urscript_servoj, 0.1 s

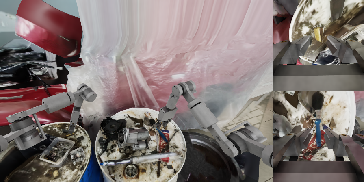R joints 150 -88 -97 -55 16 99 1, 679 -156 84, 18 9 -98, 42 -91 -1, 34. L joints 26 77 -32 -40 -46 100 37, 670 457 64, -11 41 -90, -97 -26 0, 46. Torso joints 59. Base. Camera 102 2 786, 82 1 -58, 1 -100 -1
servoj([2.6104, -1.5349, -1.6936, -0.9580, 0.2857, 1.7241, 0.0222]) # right
rq_move(137) # right
servoj([0.4553, 1.3415, -0.5563, -0.6972, -0.8114, 1.7537, 0.6474]) # left
rq_move(98) # left
set_torso([0.059])
set_base([0.000, 0.000, 0.0000])

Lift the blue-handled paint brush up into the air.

servoj([2.5937, -1.5361, -1.7004, -0.9543, 0.2857, 1.6956, 0.0149]) # right
rq_move(129) # right
rq_move(94) # left
set_base([0.000, 0.000, 0.0001])
